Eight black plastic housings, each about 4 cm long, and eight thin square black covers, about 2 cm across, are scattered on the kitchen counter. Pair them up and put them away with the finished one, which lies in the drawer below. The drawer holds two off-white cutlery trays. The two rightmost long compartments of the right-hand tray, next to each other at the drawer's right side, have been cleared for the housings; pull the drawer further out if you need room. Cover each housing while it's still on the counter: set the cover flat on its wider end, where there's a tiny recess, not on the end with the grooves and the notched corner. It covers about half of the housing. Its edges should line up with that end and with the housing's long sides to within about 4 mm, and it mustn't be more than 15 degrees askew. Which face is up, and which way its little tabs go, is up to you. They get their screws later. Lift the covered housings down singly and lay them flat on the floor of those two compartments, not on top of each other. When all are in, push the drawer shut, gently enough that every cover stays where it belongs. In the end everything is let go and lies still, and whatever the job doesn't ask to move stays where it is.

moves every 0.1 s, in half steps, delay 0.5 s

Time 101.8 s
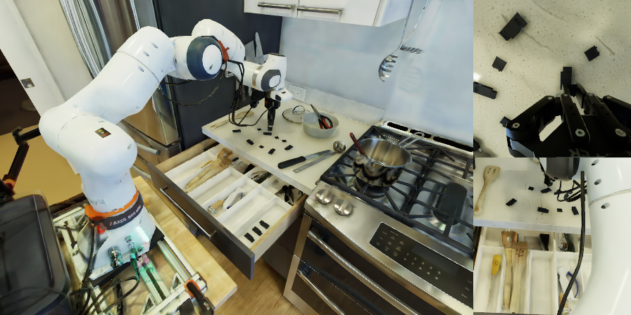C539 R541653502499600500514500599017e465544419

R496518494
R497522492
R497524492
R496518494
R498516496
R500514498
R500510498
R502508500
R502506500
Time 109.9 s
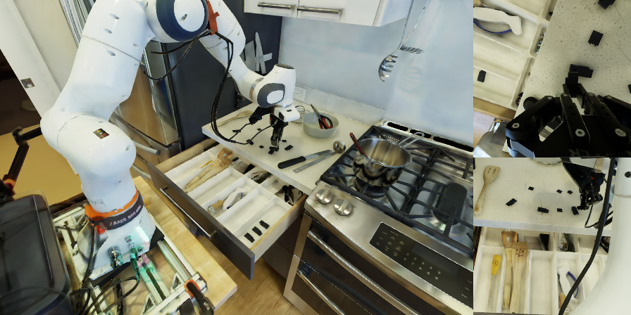C539 R541651453500600498541501591018e460516403

R476588354502526500490
R485620403502516500490
R492652445502506500490
R499658486
R505656510
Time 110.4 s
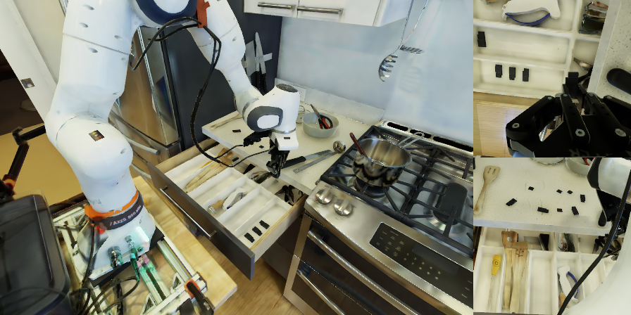C539 R537656415500600499564501577018e460508392

R516628523
R524600530
R526572530
R526552528506500500490
R524536526506500500490
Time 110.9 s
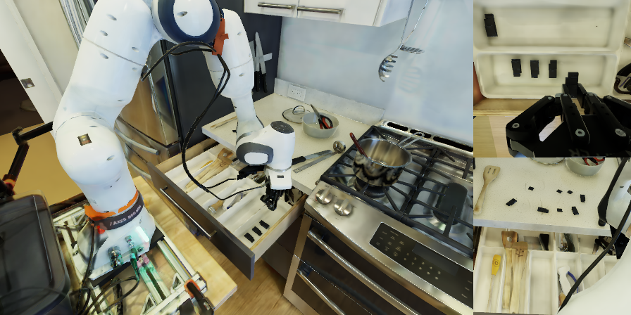C539 R531677395500600498571502570018e472516390

R520528526506500500490
R518522525508500501490
R516518523508500501490
R514514523506500500490
R515512521506500500490
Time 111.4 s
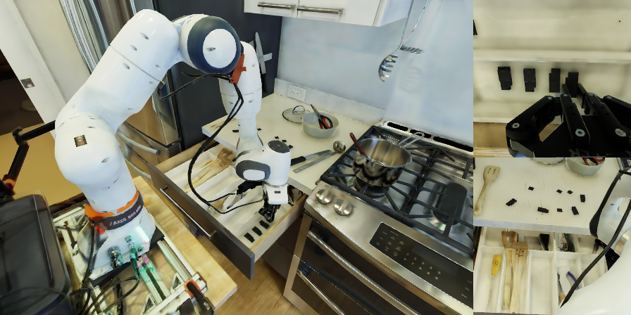C539 R531693395500600497571503571018e480529392

R514510523506500500490
R514510523506500500490
R514508523506500500490
R513508519
R507506513
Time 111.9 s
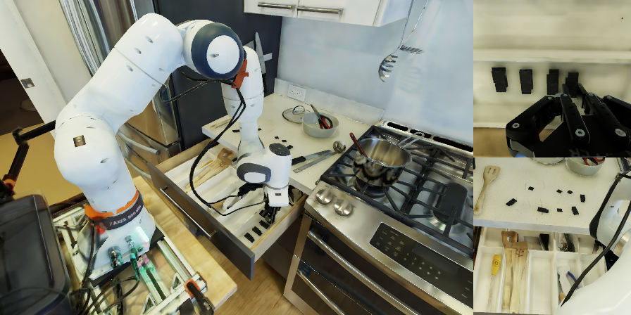C539 R532695395499600497571503571018e482531392

R502504506
R498502502
hold
hold
hold
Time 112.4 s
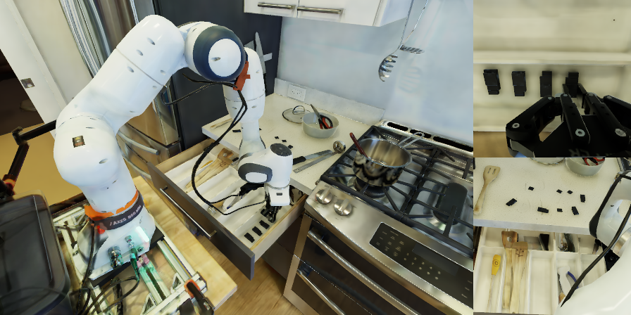C539 R534696398500600499571501571018e483532392

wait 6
R498498500500500500520
R498498500500500500520
R498498500500500500520
R498498500500500500513
R498498500500500500505
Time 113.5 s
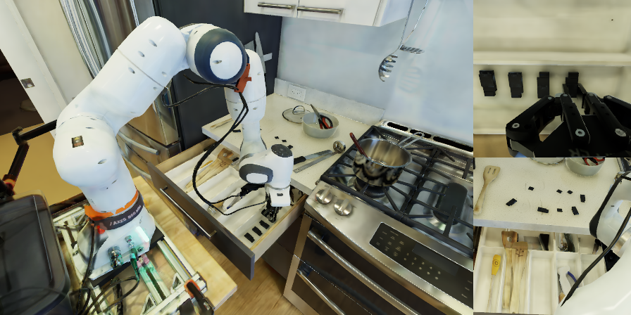C539 R534697398500600500571500571018e484533391

hold
hold
hold
hold
hold
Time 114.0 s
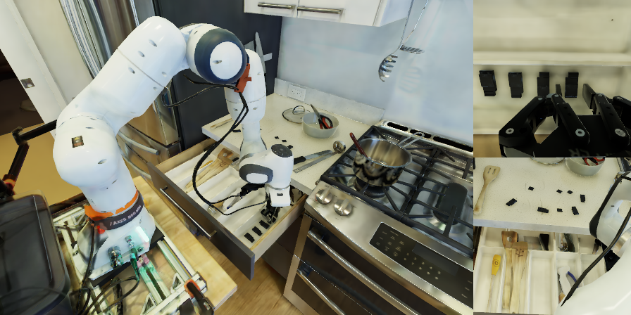C539 R534697398500600500571500571038e483532391

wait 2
R498480498
R498464498
R496418498
R496378496
R493334510
R488306527
R480314577
R473334618498500500500
R471368654
R476398669496500500500
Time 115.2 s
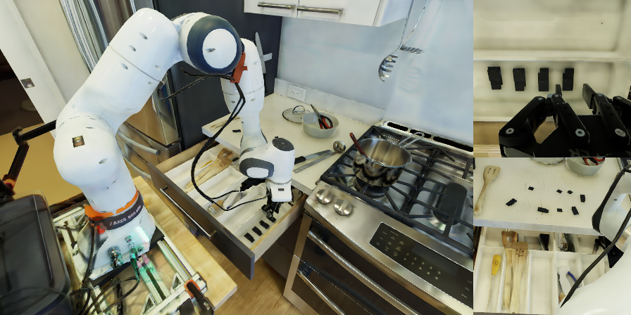C539 R535688399500600500571500571038e479526391

R483430677494500500500
R497452680492500497500
R509476685492500497500
R514494690492500495500
R519520676492500495500
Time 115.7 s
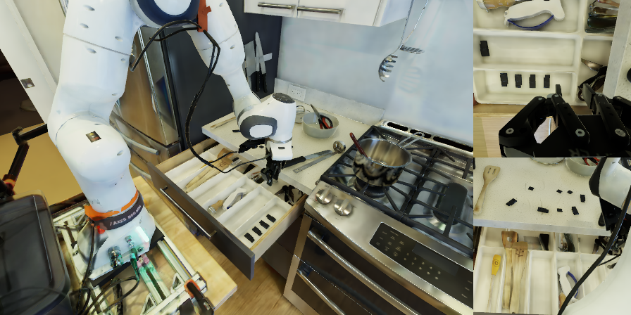C539 R532657418499600502569499573038e460507392

R522540662492502495500
R525558622492502495500
R528568590492504495500
R530568554492504495500
R528560534494504496500
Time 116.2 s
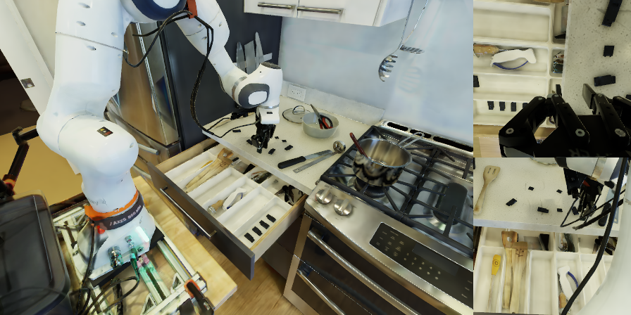C539 R525646453498600503567499575038e451507399

R526548524494504496500
R523536520496504496500
R521528520
R519524517
R517520517
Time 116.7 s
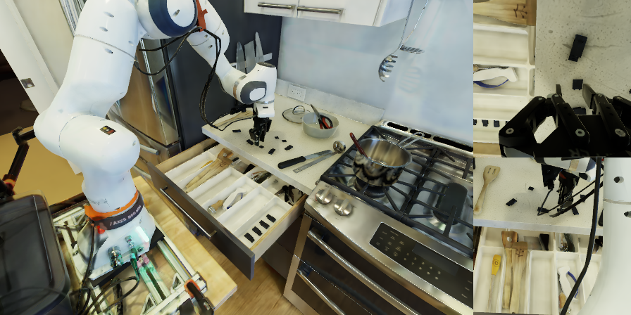C539 R525653471498600501566500575038e453516410

R517516517
R517516517
R517514517
R515514515
R513512511
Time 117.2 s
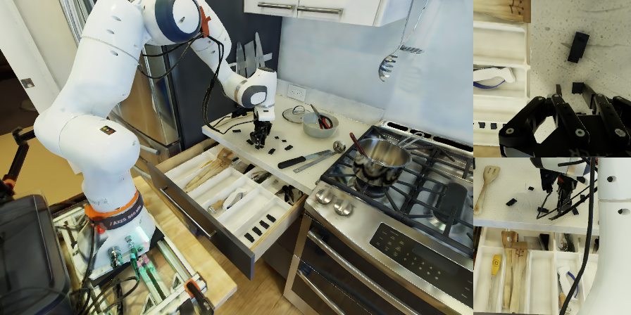C539 R526657471498600500566502575038e455520412

R510508505
R506502500
hold
hold
hold
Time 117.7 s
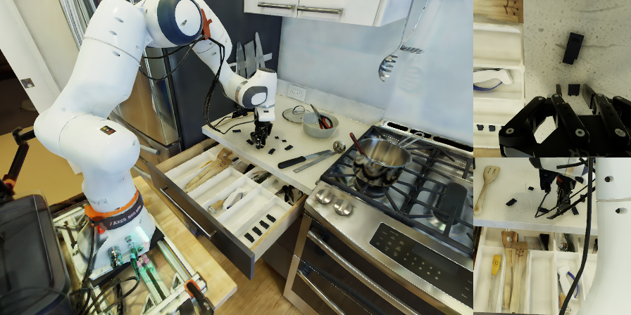C539 R527659473499600500567501574038e455522413

hold
hold
hold
hold
R496498498
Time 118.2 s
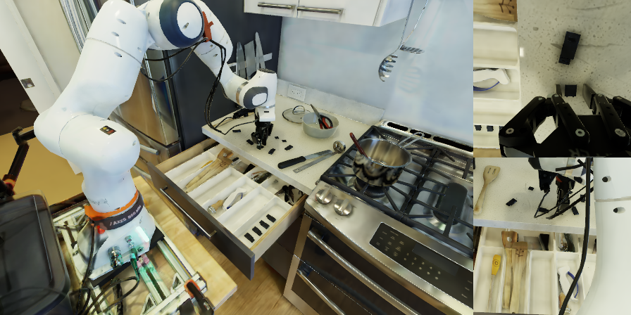C539 R528659474500600499567501574038e456523414

R496498498
R496498498
R496498498500500500462
R496498498500500500462
R496498498500500500464
R496500498500500502473
R496500498500500502482
R496500498500500502483
R496500498500500502483
R496500498500500502483
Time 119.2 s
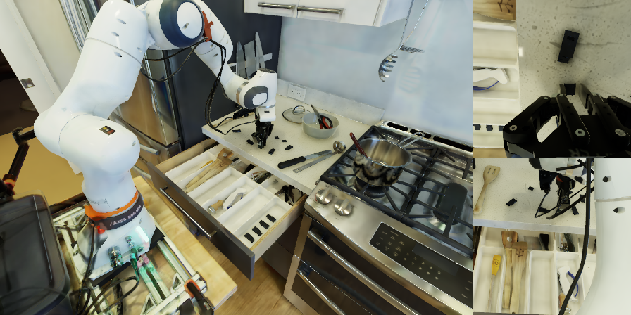C539 R529659474500600499567500574022e456523414

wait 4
R496486500
R496470500500498500490
R485446519500484500490
R471426538500470500490
R444434576500442500490
R422450605500422500490
R407474628498404500490
R406492640496396500490
R416508638496404498490
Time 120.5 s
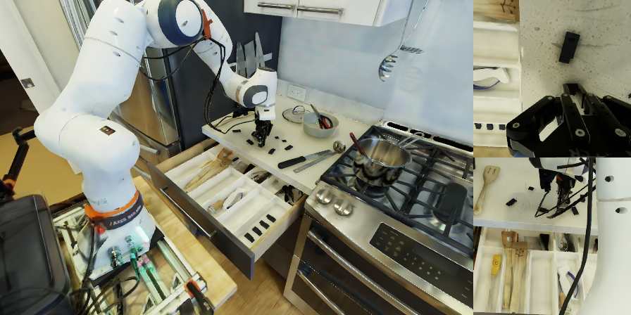C539 R528657474500600500565500576017e455521413

R432520633498414498490
R458530605498438498490
R478532581496456498490
R502526552496474496490
R514518533496486496490
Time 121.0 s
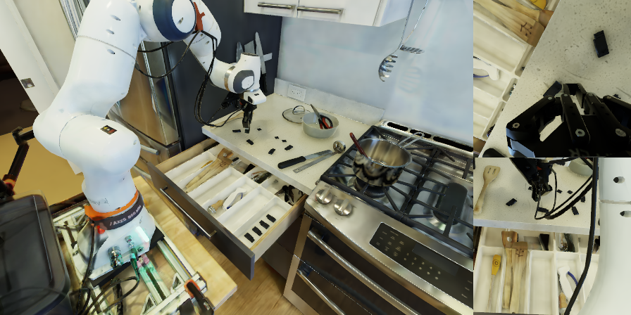C539 R510648493499600501520499598017e451519413

R519512521496492498490
R517508517496494498490
R515506515
R515506515
R515506513
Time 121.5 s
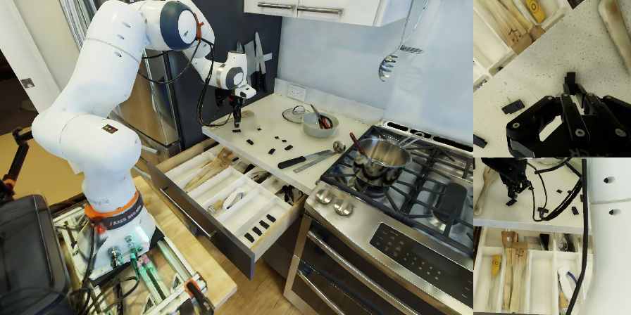C539 R499651508499600501487499599017e449524419

R513504513
R509500511
R504498506
R500496502
R498496500
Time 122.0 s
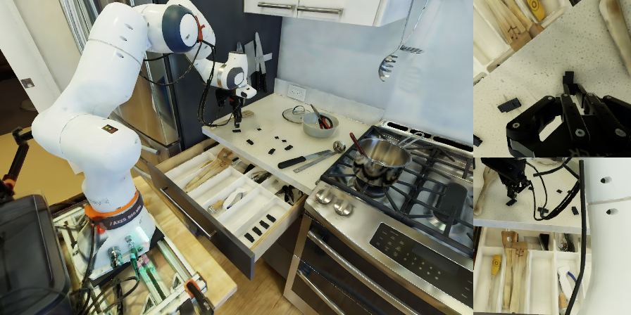C539 R500652509498600500485500599017e450526420

R498496498
R498498496
R498498496
R498498496
R496498496
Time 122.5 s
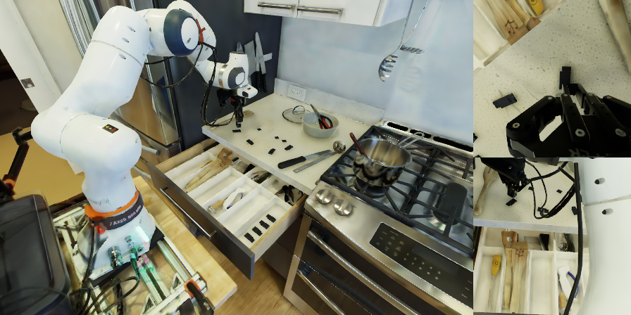C539 R502653511500600499484501599017e450529421

R496498496
R496498496
R496498496
R496506494
R497512492
R499516490
R499520490
R501522492
R502520494
R504518500
R506518502
R508516507506502498490
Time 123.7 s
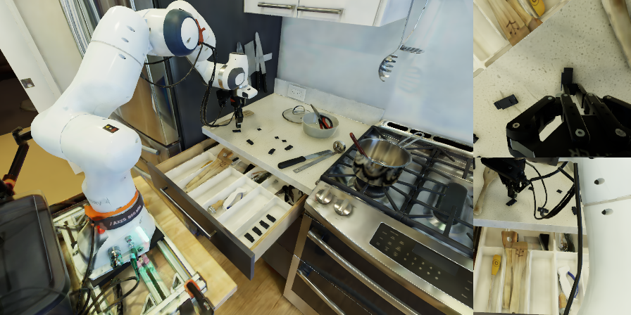C539 R501654510500600498484502599017e449529421

R508514507506502498490
R507512509506502498490
R507512509506502498490
R507512509506502498490
R507512509506502498490
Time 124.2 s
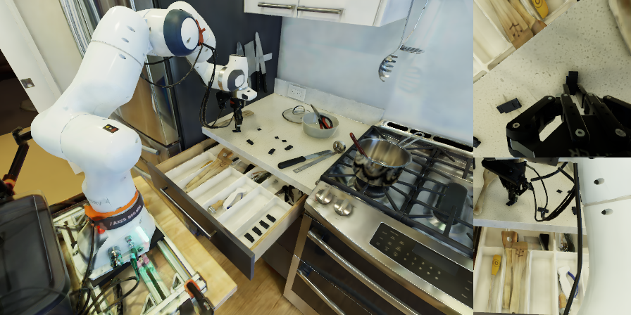C539 R501655508499600497484503599017e450529421

R506510506
R502508504
R500502504
R498500504
R496498502
R496498502
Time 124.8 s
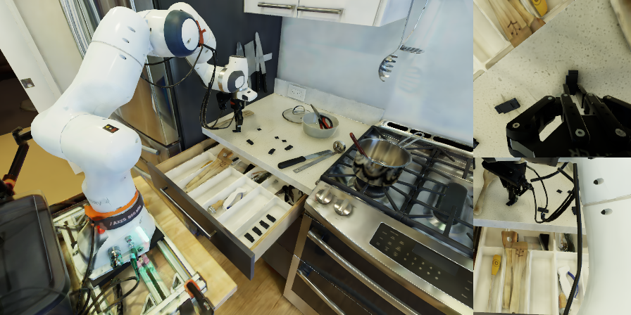C539 R502657508500600498484502599017e450529422

R496498502
R496498502
hold
hold
hold
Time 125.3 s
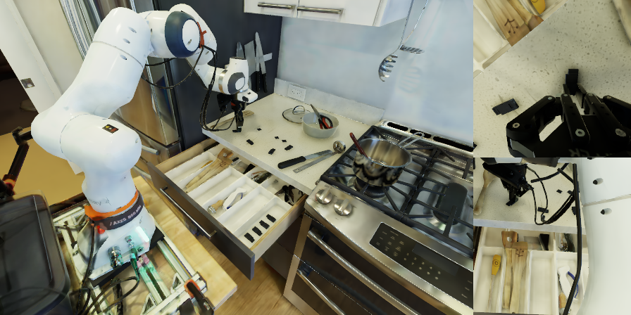C539 R502657509500600499485501599017e450530422

hold
R500496498500500500519
R500496498500500500519
R500496500500500500519
R500496500500500500512
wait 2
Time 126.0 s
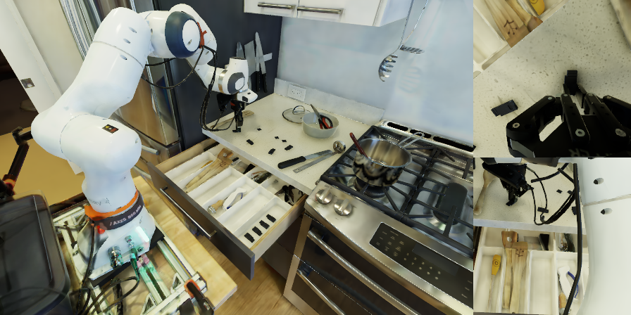C539 R501657509500600500485500599017e450530422

hold
hold
hold
hold
hold
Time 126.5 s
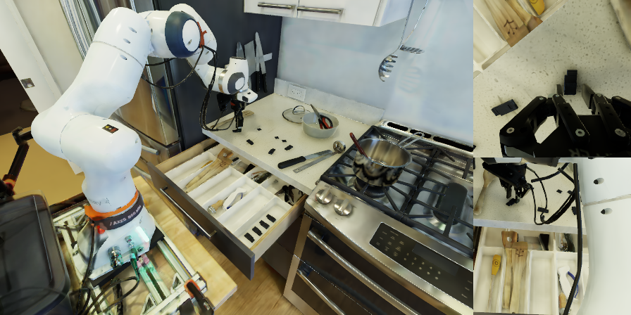C539 R502657509500600500485500599036e450530422

hold
R498506498
R498512498
R498514498
R500514498
R502512500
R502512502
R502510502
R502510502
R502510502
R504506504
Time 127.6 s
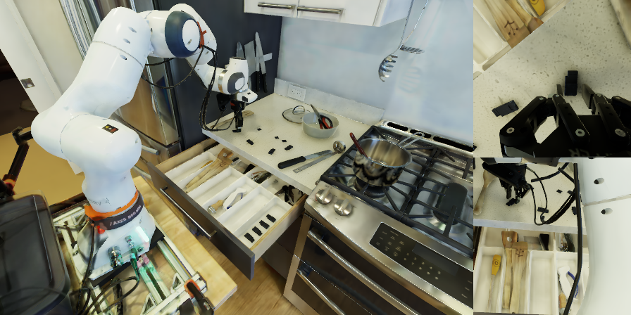C539 R501657509499600499485500599036e450530422

R504504504
R504500504
R502498504
R502498504
R502498504
hold
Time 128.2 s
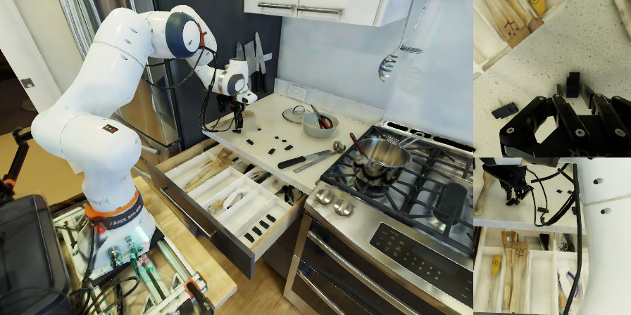C539 R501659508499600499485501599036e450530422

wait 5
R500502498500498500464
R498502498500498500464
R500502498500498500466
R500500500500498500475
R500500500500498500482
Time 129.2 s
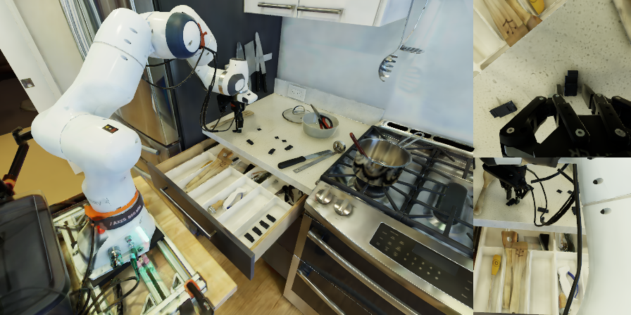C539 R502658509500600500485500599036e450530422

R500500500500500500482
R500500500500500500482
hold
hold
hold
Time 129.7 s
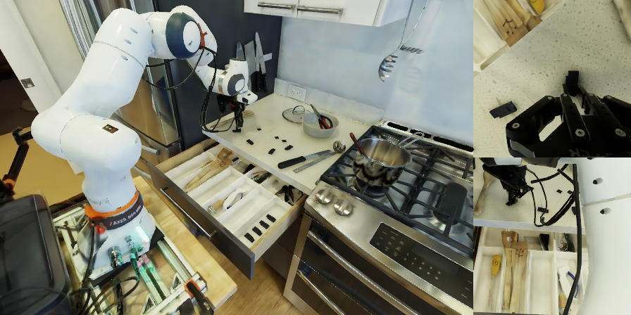C539 R502659509500600500485500599018e450530422

hold
R500484498
R500468498
R499442480500504500490
R497416460498508500490
R491422405498516502490
R484438355496526502490
R478462306494538502490
R476478282496544500490
R471488269498552500490
R467492267500556500490
R465496269502558500490
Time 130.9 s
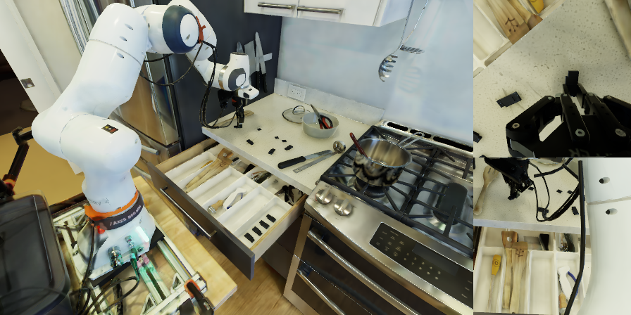C539 R503651507500600501487499599018e450525418

R464500273502560500490
R466506279502560498490
R468512283502562498490
R469516289502560498490
R471518291502558498490
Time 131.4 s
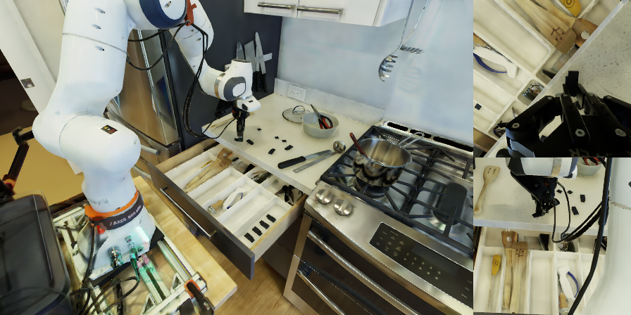C539 R504651473499600499513502599018e447510406

R475518294502554498490
R477516296502548498490
R477532314502538498490
R478546334502530498490
R479586380502520498490
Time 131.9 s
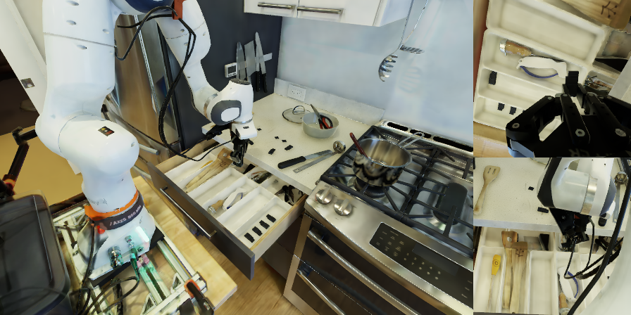C539 R502657435499600499547502588018e447501394

R484624419500510498490
R485642453
R488646477
R493626491
R500602498
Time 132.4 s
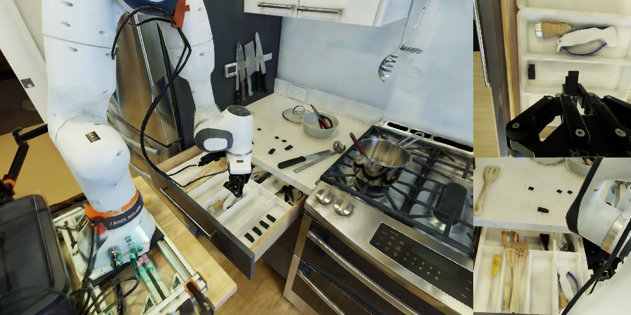C539 R500665401499600500569501573018e455502386

R504572500
R508550499
R508532497
R506522494
R505514492
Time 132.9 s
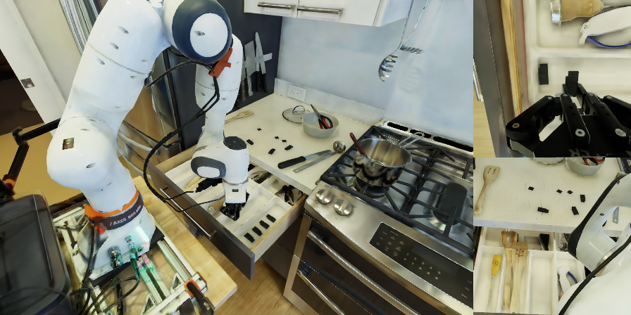C539 R496686392499600500571501571018e477518383

R505510490
R503506490
R503502490
R503500490
R503498490
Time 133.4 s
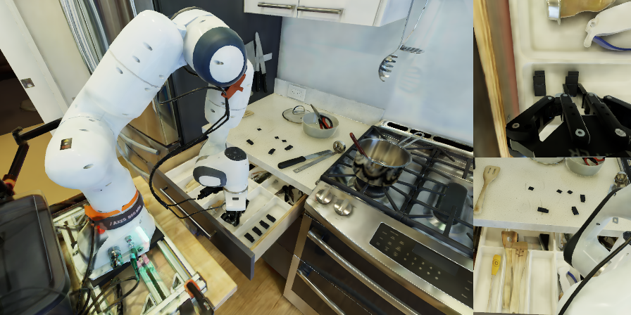C539 R497695393498600500571501570018e484528383

R503498490
R501498490
R497500492
R494498494
R494498496
